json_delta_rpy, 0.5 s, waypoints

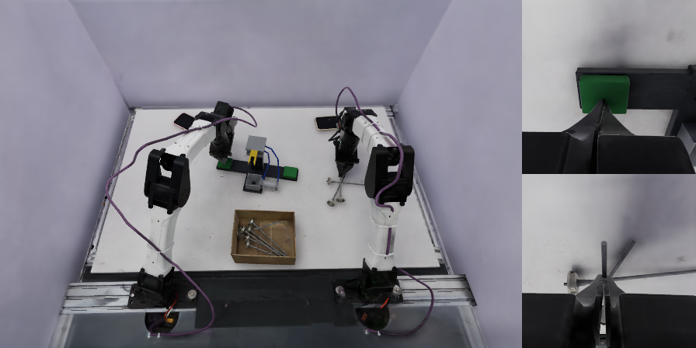R 403 -286 35, -1 0 -100, -15 -99 1, 4. L 467 145 42, 30 -6 -95, -18 -98 0, 0. Camera -158 15 926, 53 -1 -85, -2 -100 0

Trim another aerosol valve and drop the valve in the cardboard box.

{"right": {"position": {"x": -47.4, "y": -47.7, "z": 36.4}, "rotation": {"roll": 0.7, "pitch": 1.7, "yaw": -22.7}, "grip": 0.00}, "left": {"position": {"x": 4.1, "y": -1.1, "z": -29.8}, "rotation": {"roll": 0.5, "pitch": 0.7, "yaw": 0.2}}}
